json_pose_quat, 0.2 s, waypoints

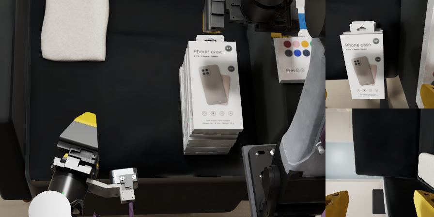R -257 388 222, 37 93 -1, 1 -2 -100, 67. L 6 537 258, -3 9 -100, 99 -10 -3, 92. Camera -276 10 1229, 13 37 -92, 99 -9 10
{"right": {"position": [-0.257, 0.388, 0.222], "rotation": [0.689, -0.700, 0.129, -0.138], "gripper": 0.067}, "left": {"position": [0.006, 0.537, 0.258], "rotation": [0.043, -0.740, -0.671, -0.022], "gripper": 0.092}}

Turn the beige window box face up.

{"left": {"position": [0.051, 0.534, 0.285], "rotation": [0.025, -0.725, -0.689, 0.011], "gripper": 0.093}}
